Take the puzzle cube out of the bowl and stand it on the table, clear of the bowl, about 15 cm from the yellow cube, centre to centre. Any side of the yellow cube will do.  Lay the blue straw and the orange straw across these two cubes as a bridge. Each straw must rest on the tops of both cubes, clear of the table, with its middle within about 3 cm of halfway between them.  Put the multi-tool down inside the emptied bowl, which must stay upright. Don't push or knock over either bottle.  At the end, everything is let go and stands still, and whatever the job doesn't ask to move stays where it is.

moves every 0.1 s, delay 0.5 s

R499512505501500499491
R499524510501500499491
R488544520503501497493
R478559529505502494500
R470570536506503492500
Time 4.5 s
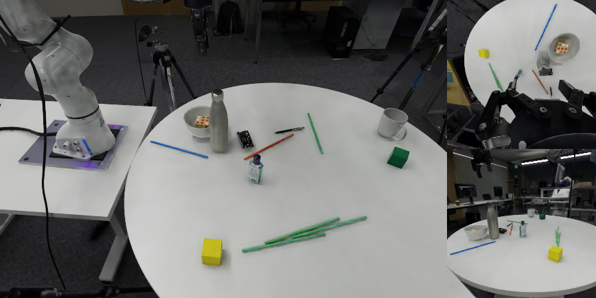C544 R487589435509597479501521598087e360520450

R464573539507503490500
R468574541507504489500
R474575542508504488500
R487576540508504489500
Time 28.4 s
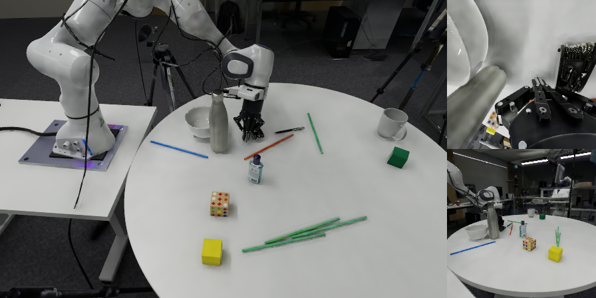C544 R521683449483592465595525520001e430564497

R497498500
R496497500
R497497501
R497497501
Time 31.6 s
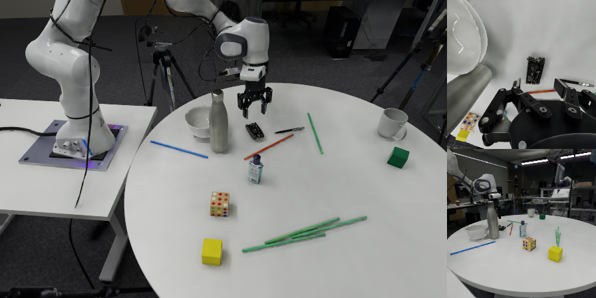C544 R531666464504599485591503541072e423547489

hold
hold
hold
hold
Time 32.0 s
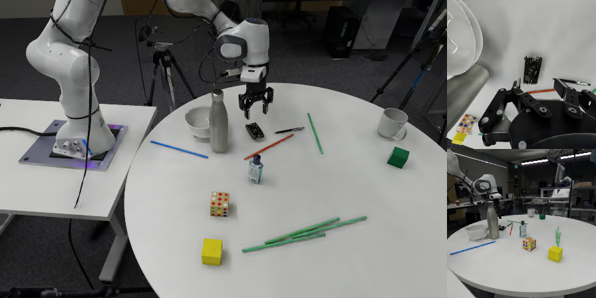C544 R532666464506599487591500541072e423547489

R503508499
R506516498
R507526495
R507533491
R506535490
R505536490
R505531492
R505527493
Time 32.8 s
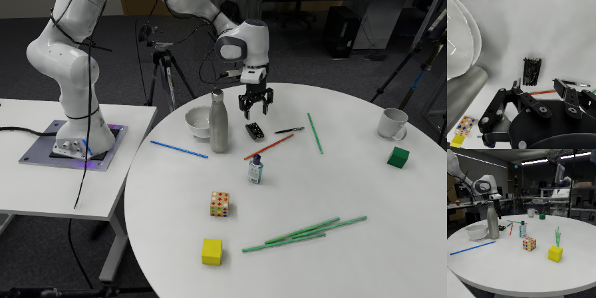C544 R532668465506599488591499542072e424548488

R505521494
R506518494
R506514495
R507513495
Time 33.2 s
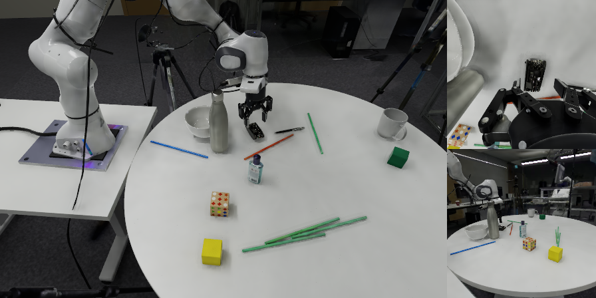C544 R532677463506599489591499541072e428551488

R507511496
R507509496
R507508496498500500460
R507507496498500500460
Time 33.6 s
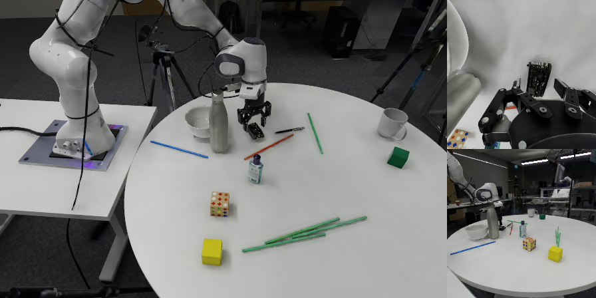C544 R531681462506599488591499541072e430553488

R507507496498500500460
R507507496498500501460
R506507496498500501460
R504507497498500501460
